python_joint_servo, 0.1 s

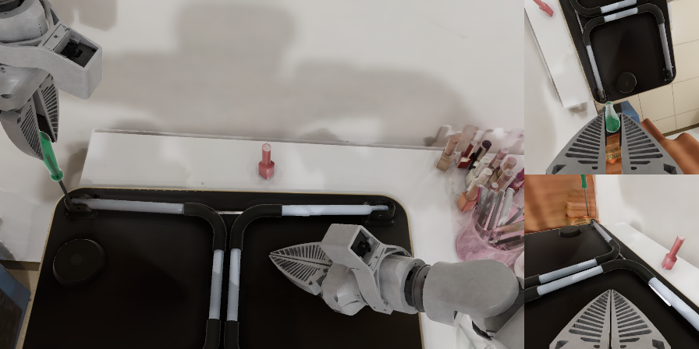R joints -81 -52 -25 -133 24 -37 23, 374 21 25, 35 72 -60, 90 -44 0, 0. L joints -80 44 161 -112 -35 18 -66, 432 338 234, -7 14 -99, -96 25 10, 24. Camera 38 26 856, 50 3 -86, 6 -100 0
right.servo_j([-1.416, -0.904, -0.439, -2.313, 0.425, -0.649, 0.396])
right.gripper.move(0.000)
left.servo_j([-1.388, 0.768, 2.819, -1.949, -0.620, 0.322, -1.160])
left.gripper.move(0.024)

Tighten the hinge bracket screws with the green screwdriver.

right.servo_j([-1.412, -0.904, -0.441, -2.310, 0.426, -0.657, 0.397])
left.servo_j([-1.342, 0.748, 2.763, -1.900, -0.856, 0.695, -1.098])
left.gripper.move(0.000)
